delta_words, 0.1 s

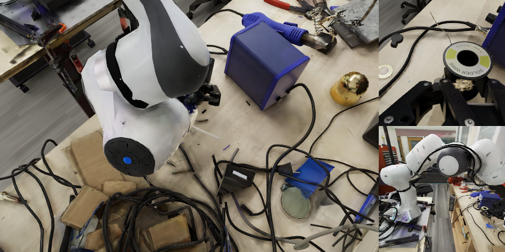R 23 503 371, 29 57 77, 95 -8 -30, 36. Camera 555, 0 89 45, 100 0 0

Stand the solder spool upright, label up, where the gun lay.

R left 1 down 10 away 5 tipaway 5 cw 3 tipleft 3 close 36
